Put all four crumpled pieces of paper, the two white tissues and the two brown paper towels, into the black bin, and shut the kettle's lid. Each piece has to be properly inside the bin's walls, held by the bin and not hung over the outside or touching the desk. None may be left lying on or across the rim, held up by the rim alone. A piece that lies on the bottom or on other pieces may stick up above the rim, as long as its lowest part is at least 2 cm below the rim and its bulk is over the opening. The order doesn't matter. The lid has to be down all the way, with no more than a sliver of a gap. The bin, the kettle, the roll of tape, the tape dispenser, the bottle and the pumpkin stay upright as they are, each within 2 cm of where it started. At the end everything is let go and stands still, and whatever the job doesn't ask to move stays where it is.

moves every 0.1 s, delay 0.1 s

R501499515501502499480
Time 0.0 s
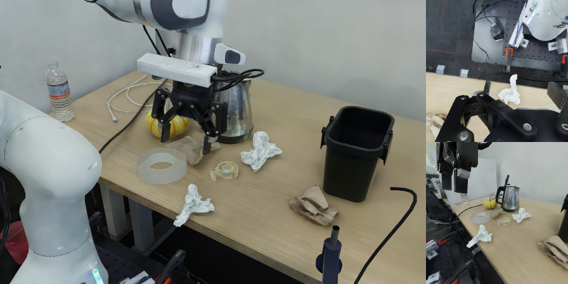C533 R484619422486595472411500545087e406525365

R502497530502504498480
R502496539502504498484
R501496538502504499474
R501496536503505498481
R500496536502505498484
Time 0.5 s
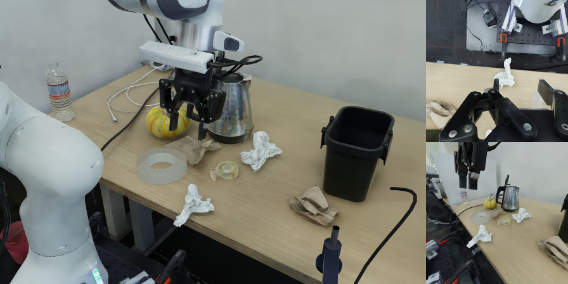C533 R485618439487597478414501552054e411522371

R500496536502505498475
R500496537502505499481
R499496536503504498485
R498496536502504498475
R498496536502505498481
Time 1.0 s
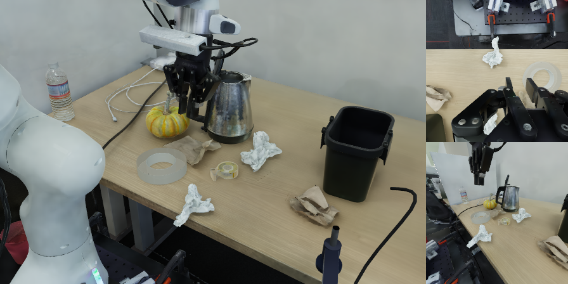C533 R484616457490598483419502558026e417519379

R500495537502505499484
R501496537503504498484
R500496536502504498490
R499496536502505498493
R501496537502505498500
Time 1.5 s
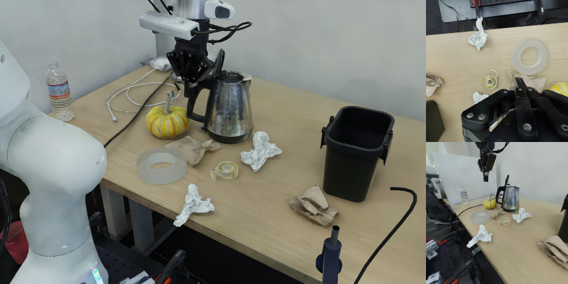C533 R484614476492599487424502565000e422517388

R503496537503505498500
R502497535502505498500
R503497536502504499500
R503497537502504499500
R504496537503505498500
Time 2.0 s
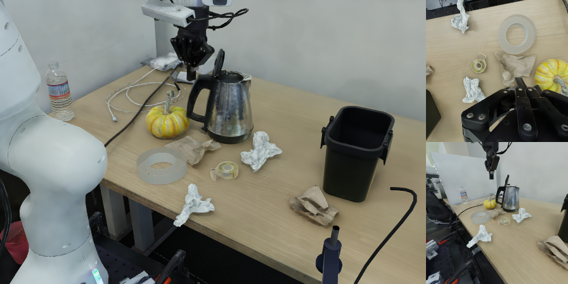C533 R485612495494600492430502571000e428516399

R504496536503505498500
R503497536502504498500
R504498535502504498500
R503499522501503499500
R503498516501502499500
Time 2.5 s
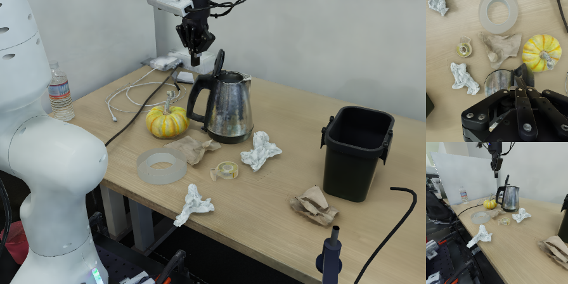C533 R487611512497600497435501576000e433518409

R504497516501502499500
R504498521501503499500
R502500517
R502499512501501499500
R502497509501501499500
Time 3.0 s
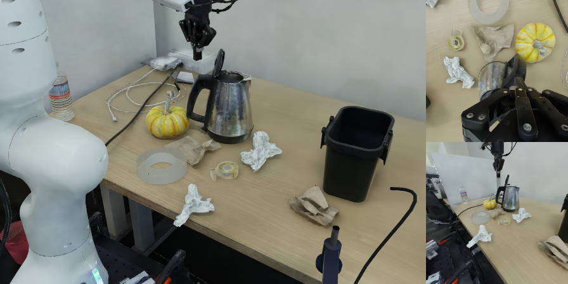C533 R488610519498600499438500578000e435519414

R502499508
R502500508500501499500
R501500505
R500499505
R501499506500501499500
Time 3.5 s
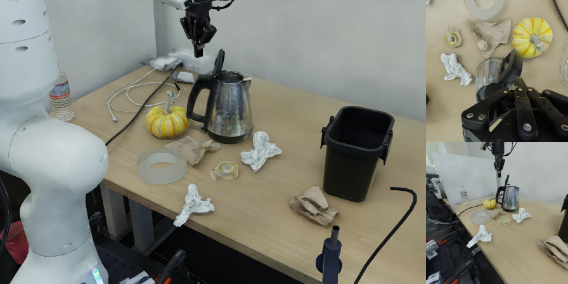C533 R489610522499600499439500579000e436520416

R502499507
R501500504
hold
hold
hold
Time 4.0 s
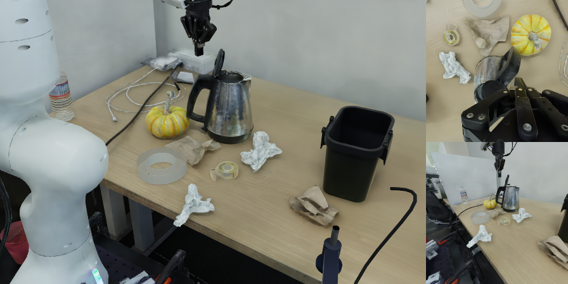C533 R489610524500600499439501580000e438521419

R515502501
R529505503
R538511505
R534514505
R526516504
R521515502
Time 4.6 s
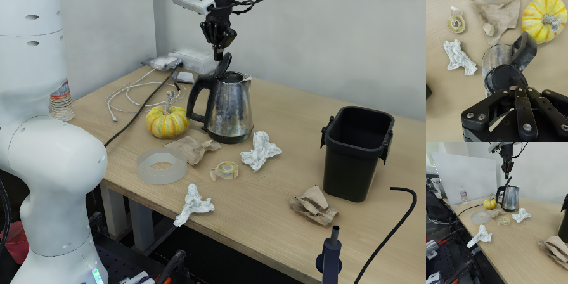C533 R504615525501600499440501580000e443523424

R516515503
R509513503
R505512502
R503510501
R503509501
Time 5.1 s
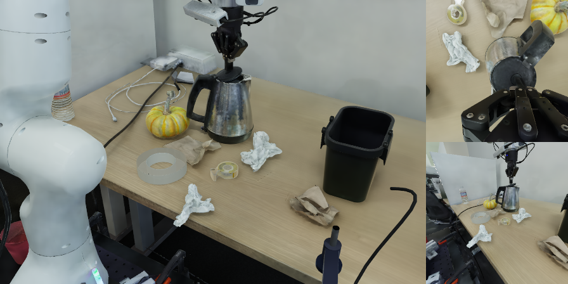C533 R509622525500600499440501580000e446525427

R502506501
R501505501
R500506500
R500506500
R500506501
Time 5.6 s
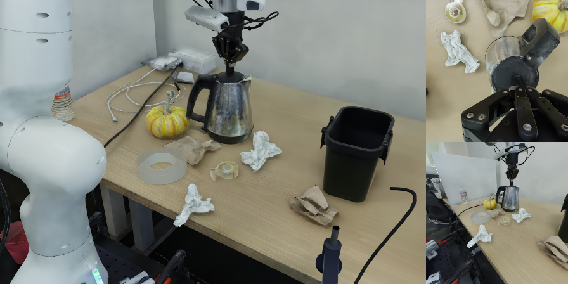C533 R510625525500600499440501580000e446526428

R501504501
R500504501
R500504501
R500504501
R500504501
R500504501
R500504500
R500504500
R500504500
R500504500
R500504500
R500504500
R500504500
R500504500
R500504500
R499495493500502501500
R497486485500504501500
R494487472500506501500
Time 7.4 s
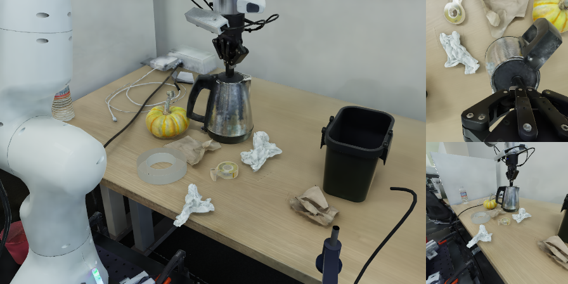C533 R510624523500600499442501581000e445525426

R490493466500507500500
R490503464499507500500
R492504466499506500525
R493503465499507501525
R493504464500507500522
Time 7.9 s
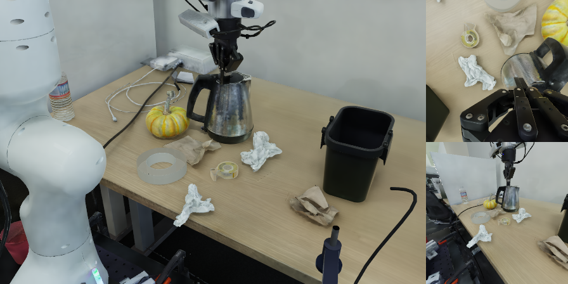C533 R505624505498600497453502588012e439520414

R492506466500507500537
R492506466500507500528
R493506466499506500520
R494509466499506500536
R493512467499507500526
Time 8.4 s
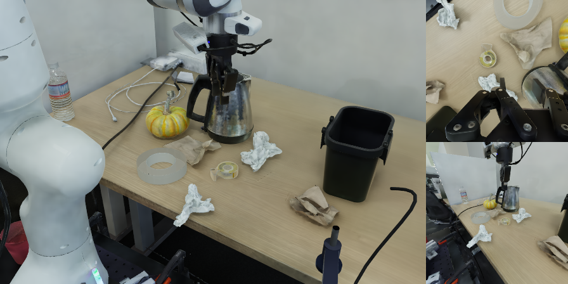C533 R502628487497600496464503593049e433517404

R494513468500507500524
R495516469500507500530
R495518471500507500522
R496521473499507500512
R495519472499507500500
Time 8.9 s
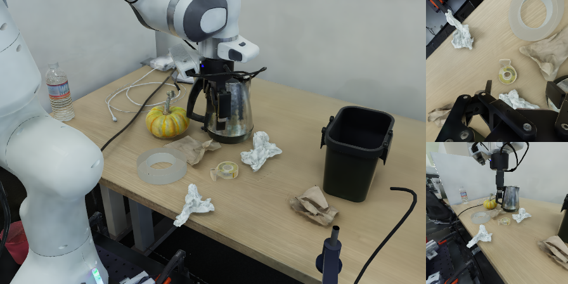C533 R499637472495600495477503597088e428516396

R494517471499506500500
R493516470500506500500
R493515469500507500500
R493513468499507500500
R493511469499507500500
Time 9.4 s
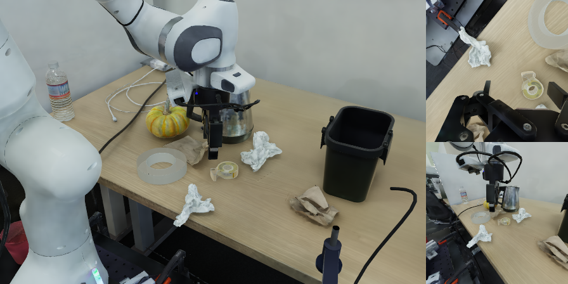C533 R495646456493600494489505599087e425516392

R495506482500504500500
R496505484500503500500
R496505484499503500500
R496506480499504500500
R497504485500503499500
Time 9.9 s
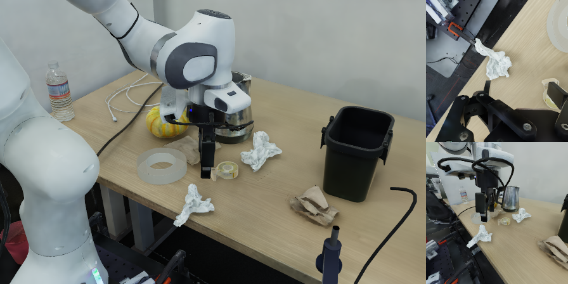C533 R492650446492599494497506600087e422517388

R498503489500502500500
R498503491
R499502492500502500500
R499501493
R499501493
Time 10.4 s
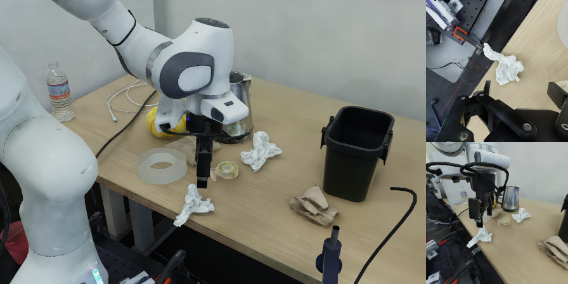C533 R491652441491599494500506600087e420517386

R499501494500501499500
R500502493
R500500495
R500499498
hold
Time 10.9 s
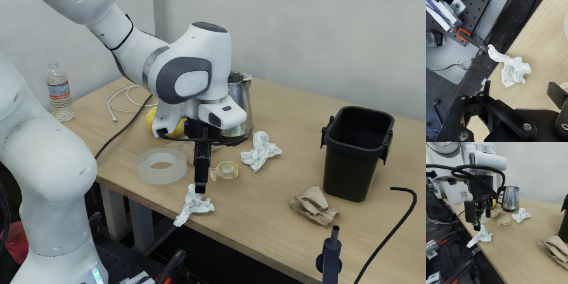C533 R491652439492600494501506600087e420517386

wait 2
R499514499
R499525498
R500531499
R501523501
R500511501
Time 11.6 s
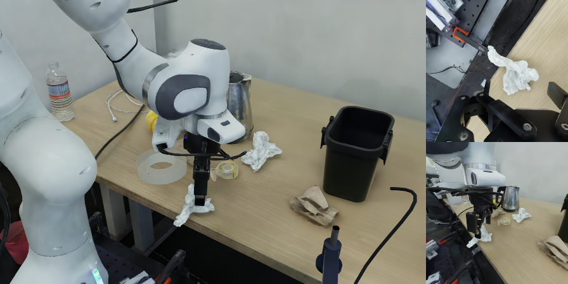C533 R490662438492599494501506600087e425516391

R499510500
R500510500
R500512501
R500510502
R500508501
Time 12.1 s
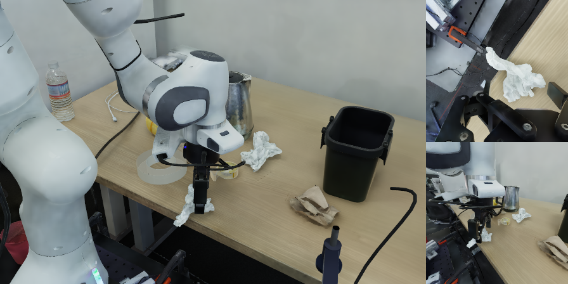C533 R490667438492600494501506600087e430516395

R500508500
R500508500
R500506501501501500460
R500504501501501500460
R500502501500500500460
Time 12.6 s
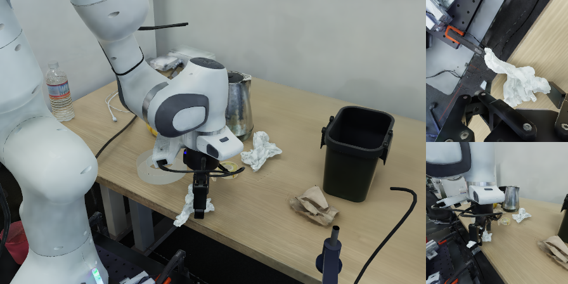C533 R490670438492600495502506600074e432516397

R500501501500500500460
R500501501500500500460
R501500501500500500460
R501500501500500500460
R500501500500500500463
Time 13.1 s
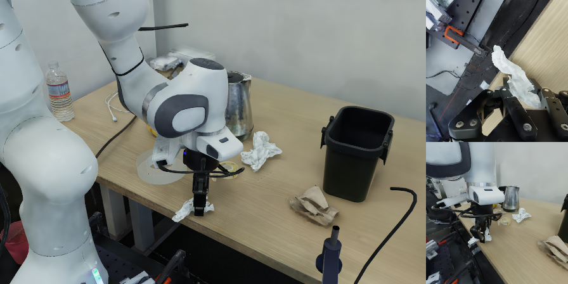C533 R490670438492600494501506600037e432516397

R500501500500500500463
R500500500500500500463
hold
R501486501
R503471502
R515454505500501500490
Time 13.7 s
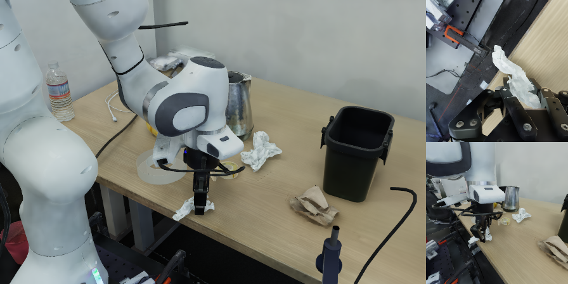C533 R491665439492600495501505600037e430516396

R526449506500502499490
R536455508
R536461509500501499490
R538465509
R540467510500501499490
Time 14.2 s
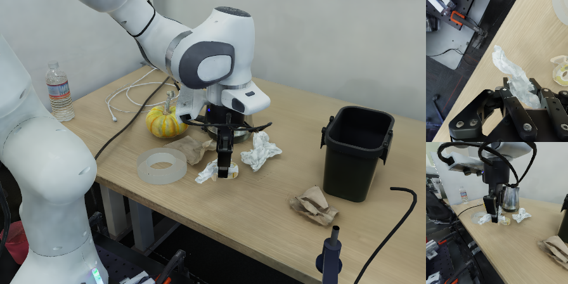C533 R507643444495600496504504600037e425516390

R542469511
R543471512500501500490
R538477510501502500490
R534481509
R529485508
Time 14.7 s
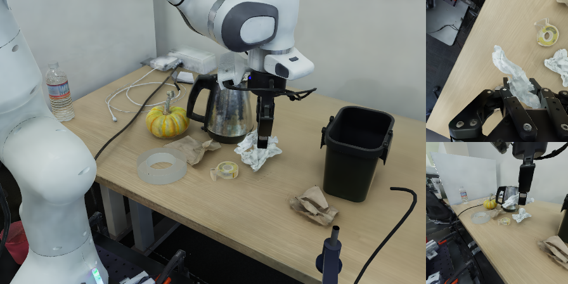C533 R528630450496600497507503600037e434517397

R531485508500501500490
R533486508
R533487508500500499490
R533488509501501499490
R532489509
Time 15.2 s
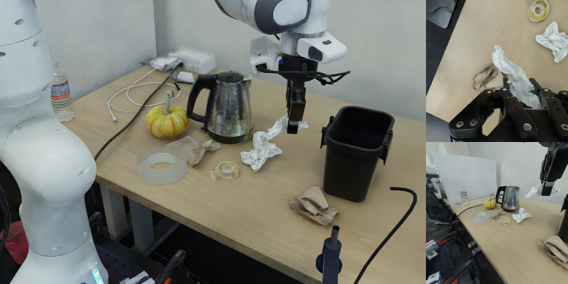C533 R544624455498600498509502600037e444519405

R533491508
R534493509
R535494510500501500490
R535494509
R534495509501501500490
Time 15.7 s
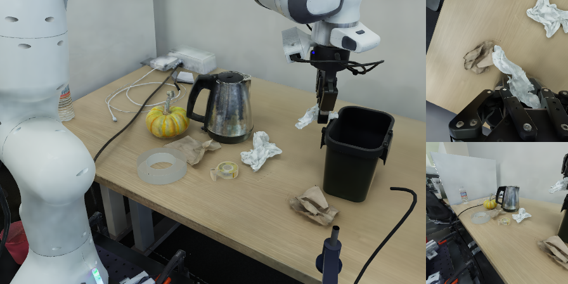C533 R562621460498600498510502599037e456524414

R534497509
R532499508501501499490
R520498505
R515498504
R515498503
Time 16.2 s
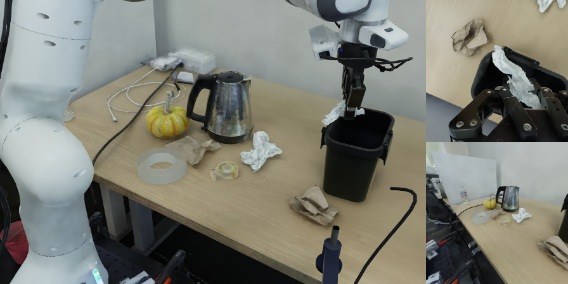C533 R575622464500600499512501599037e466531421

R518500503
R514501503
R510497503
R507497501
R507499500
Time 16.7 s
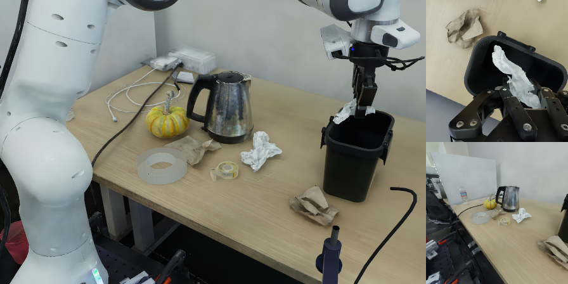C533 R582622466499600499512501599037e471535423

R507499501
R507498502
R506498501501501500490
R504498500
R503497499
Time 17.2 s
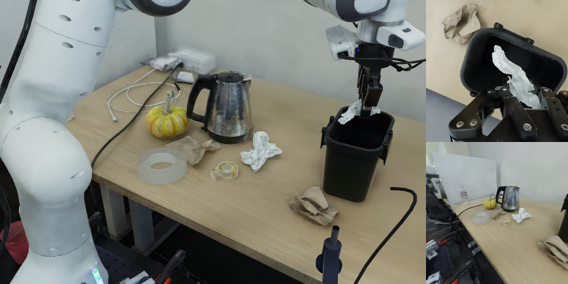C533 R585623467499600500513500599037e473537424

R501497500
R500498499
R500498499
R500497499
R500498499
hold
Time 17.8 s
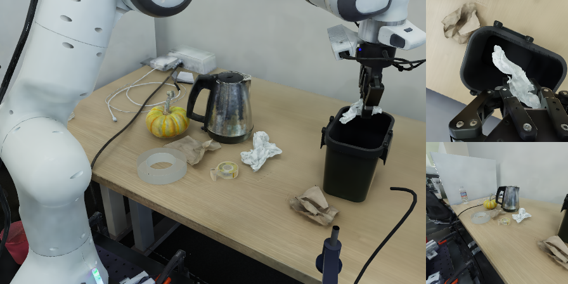C533 R585623467500600500513500599037e473538424

hold
hold
R499515500
R498530500
R500539500500499499490
R501537500
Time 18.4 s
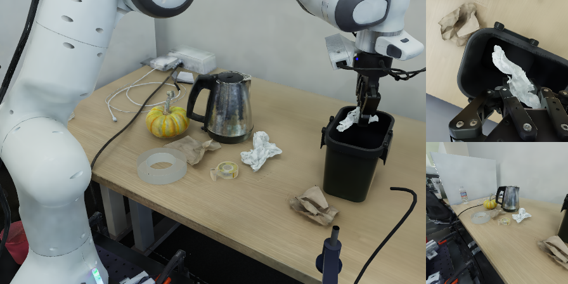C533 R584633466499600500512500599037e474539425

R501533500
R501534501
R502536501
R501533501
R501526500
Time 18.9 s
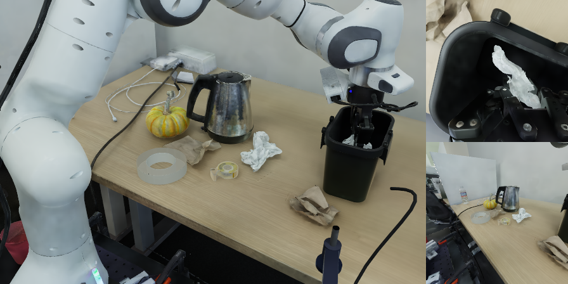C533 R584651466499600500512500599037e477543427

R501520500
R501512500
R501510500
R501510501
R501511501
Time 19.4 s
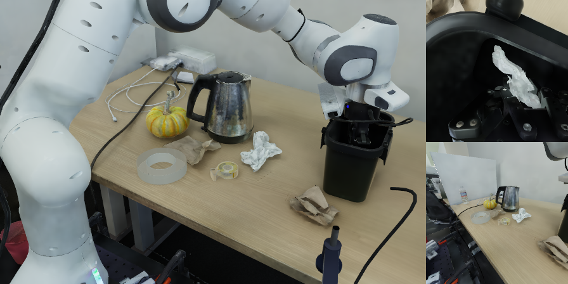C533 R584658466499600500512500599037e479546429

R502510500
R501507500
R501507500
R501509501
R502506500
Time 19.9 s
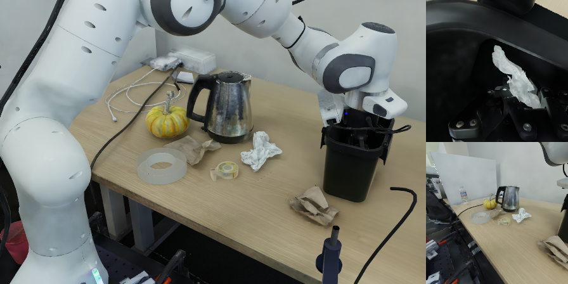C533 R584662466500600500512500599037e480547429

R502503500500500500518
R501501500500500500518
R500502501500500500518
R501502501500500500511
hold
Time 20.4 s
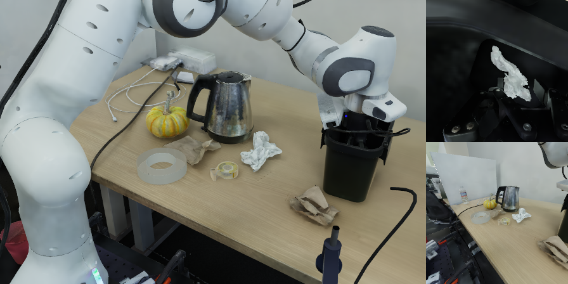C533 R584663466499600500512500599055e481547429

hold
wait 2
R501476500
R500451500
R498433498
R497437498
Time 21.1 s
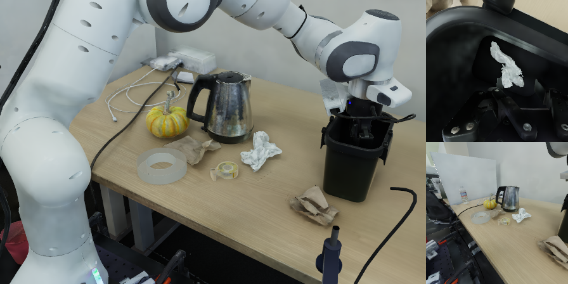C533 R584646467500600501512499599055e478544428

R499456499499499500500
R499466500
R487473502499493500500
R477476504499487500500
R467485507499485500500
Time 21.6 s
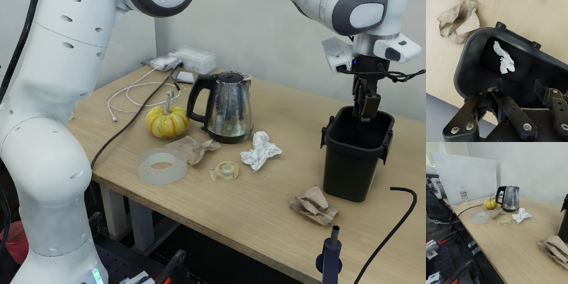C533 R580627468499600500501500600055e471536424

R465492507500486500500
R468497506500488499500
R469498506500487499500
R466499507499486499500
R468500507500488500500
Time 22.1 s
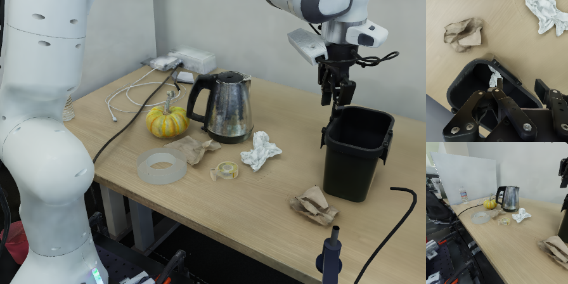C533 R563624472499600500476500597055e460527419

R468503507500488500500
R468504506500486500500
R468505507500487499500
R468506508500487499500
R468508507500486499500
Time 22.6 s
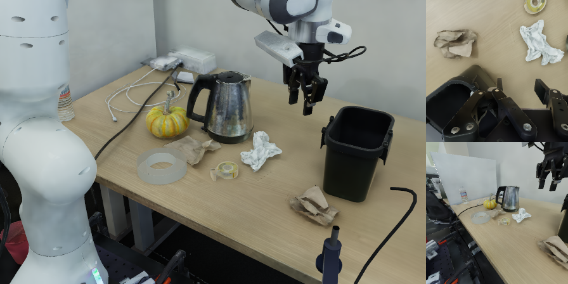C533 R547626477499600500453500588055e451523415

R470509507500488499500
R470510507500488499500
R469511506500486500500
R470512507500487500500
R471513507500488499500
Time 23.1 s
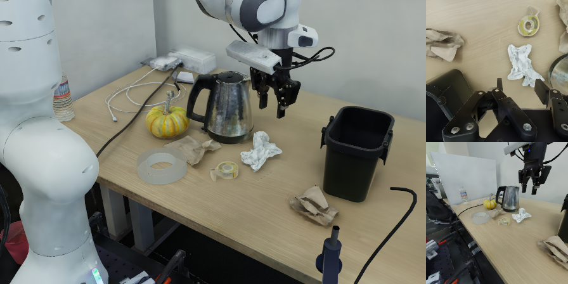C533 R531632481499600500433500574055e444520412

R470514507500487499500
R471514507500487500500
R472515507500487500500
R472516507500486500500
R472516507500487499500
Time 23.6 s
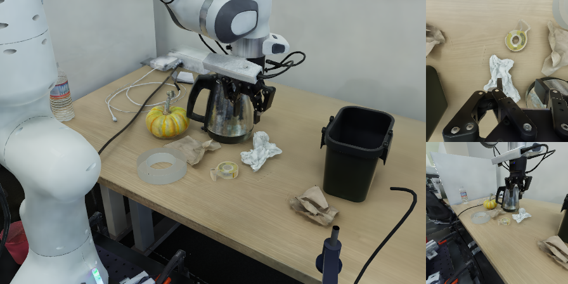C533 R516640485499600499417500555055e440519411

R472516507501488499500
R473517506501487500500
R473518506500487500500
R477516507500489500500
R481513506500491500500
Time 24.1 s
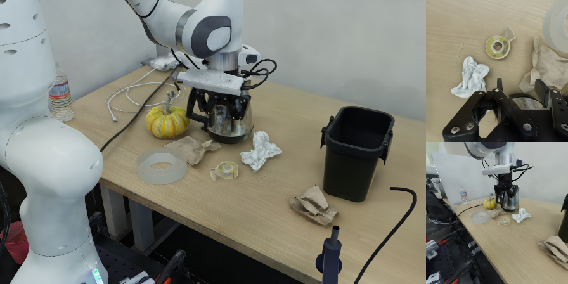C533 R502648489500600499406500535055e438519411

R485512503500492500500
R487510503501493500500
R489508503501495500500
R492507502500496500500
R495504501
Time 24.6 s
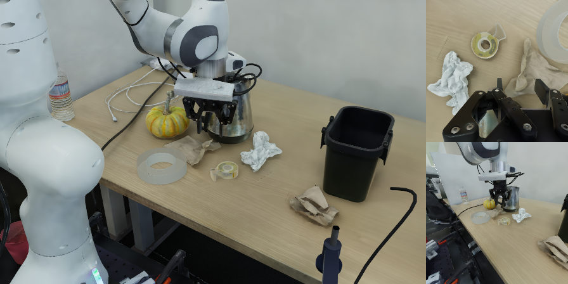C533 R496653491500600500403500524055e438519413

R496503501500498499500
R495504501500497499500
R493505501500497500500
R494505501500497500500
R496504501
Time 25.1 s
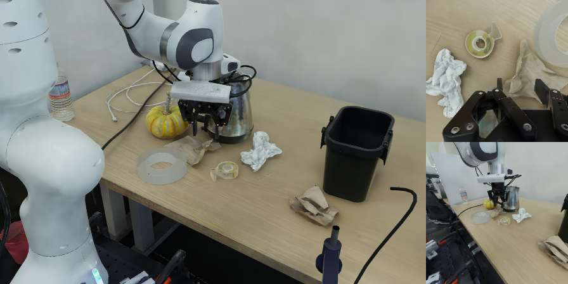C533 R493654492500600499402500519055e438519414

R497503501
hold
hold
hold
R499511499
R499520498
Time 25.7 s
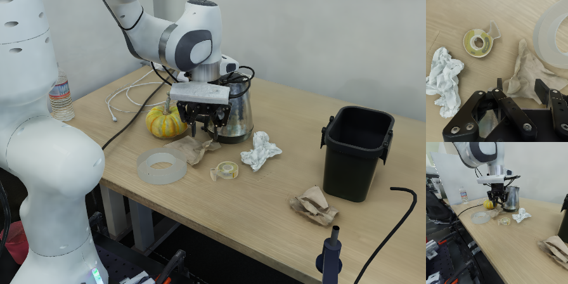C533 R493656492500600499402500519055e439520415

R499524498
R500518499
R499511499
R499509499
R499509499
